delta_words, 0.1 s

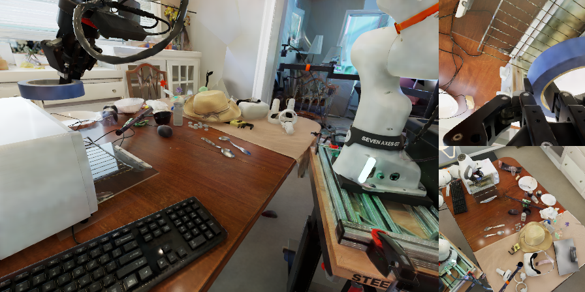R -329 93 492, -39 92 7, -19 -1 -98, 21. Camera 356, 3 42 91, 100 -8 0

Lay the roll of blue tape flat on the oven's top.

R left 39 down 2 near 41 tipaway 1 cw 2 close 21
